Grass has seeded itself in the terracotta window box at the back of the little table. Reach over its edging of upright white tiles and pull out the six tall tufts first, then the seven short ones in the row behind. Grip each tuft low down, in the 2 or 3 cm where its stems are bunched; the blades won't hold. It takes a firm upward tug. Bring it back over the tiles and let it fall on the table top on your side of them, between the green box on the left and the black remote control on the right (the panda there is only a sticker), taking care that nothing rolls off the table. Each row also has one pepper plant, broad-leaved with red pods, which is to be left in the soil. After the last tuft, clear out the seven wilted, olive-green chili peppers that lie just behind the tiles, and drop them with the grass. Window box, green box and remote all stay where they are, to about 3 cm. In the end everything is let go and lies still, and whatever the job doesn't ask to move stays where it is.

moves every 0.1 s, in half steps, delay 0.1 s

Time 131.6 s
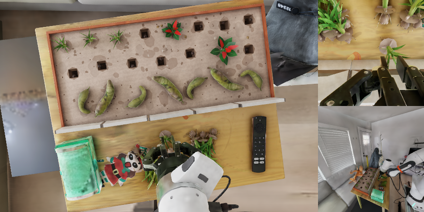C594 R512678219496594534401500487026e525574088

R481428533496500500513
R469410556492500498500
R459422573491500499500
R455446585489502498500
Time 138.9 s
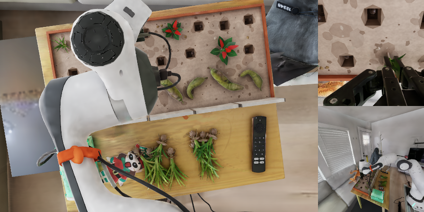C594 R482684281499599516401501487011e514595156

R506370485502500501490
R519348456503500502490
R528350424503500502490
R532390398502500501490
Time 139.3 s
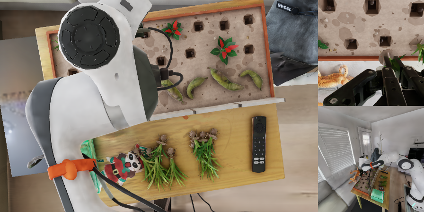C594 R482671282499598519401501487011e514593154

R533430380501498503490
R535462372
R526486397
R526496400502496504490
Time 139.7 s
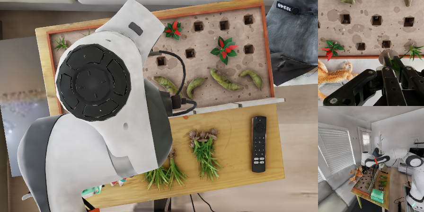C594 R486655271499598521401502488011e517583141

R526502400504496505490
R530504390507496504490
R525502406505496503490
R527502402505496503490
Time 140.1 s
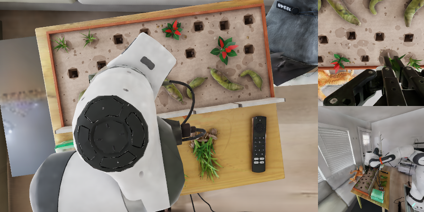C594 R490654259499597523401501489011e519577127

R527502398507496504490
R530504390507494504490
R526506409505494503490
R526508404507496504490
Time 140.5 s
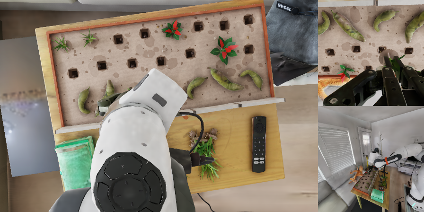C594 R494653248498597525401501489011e521574115

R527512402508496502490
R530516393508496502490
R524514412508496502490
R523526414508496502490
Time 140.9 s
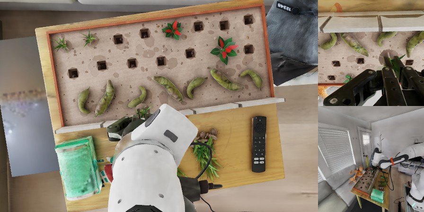C594 R498654236498596527401501489011e522573102

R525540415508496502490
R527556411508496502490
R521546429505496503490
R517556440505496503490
